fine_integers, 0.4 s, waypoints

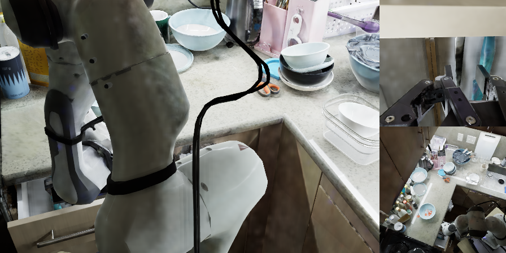R 321 361 -84, 13 21 -97, -51 85 11, 36. Camera -387 -75 784, 76 14 -63, 18 -98 0
32053,36061,-8430,-7679,28447,2440,3616

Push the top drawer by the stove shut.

27404,31838,676,-6283,29697,451,3608
